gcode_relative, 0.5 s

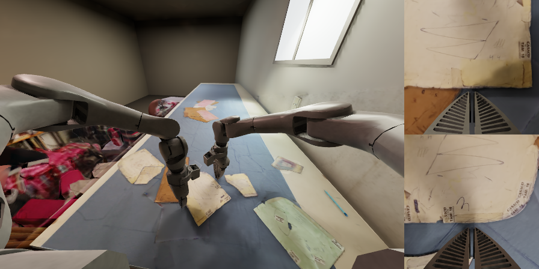R 396 -70 22, 1 0 -100, 85 53 1, 6. L 230 119 23, 0 0 -100, -82 -57 0, 6. Base. Camera -120 25 611, 87 0 -50, 0 -100 0

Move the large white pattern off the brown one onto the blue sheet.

T1 G91 G1 X-0.5 Y-0.4 Z-7.4 A0.0 B-0.1 C-0.2 S5.5
T2 G91 G1 X-1.5 Y-0.2 Z-7.1 A0.0 B-0.1 C-0.2 S5.0
